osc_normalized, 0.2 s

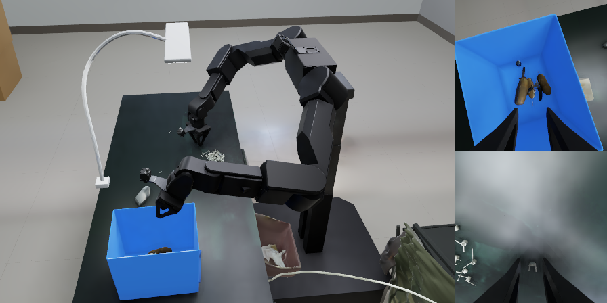R 392 -214 16, 0 0 -100, 58 -82 0, 25. L 522 478 245, 49 -12 -86, -24 -97 0, 32. Camera 432 1384 1056, -9 -82 -56, -99 11 0

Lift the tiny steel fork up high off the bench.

[0.000, -0.001, -0.008, 0.000, 0.000, 0.000, 0.47, 0.000, 0.000, 0.000, 0.000, 0.000, 0.000, 0.34]
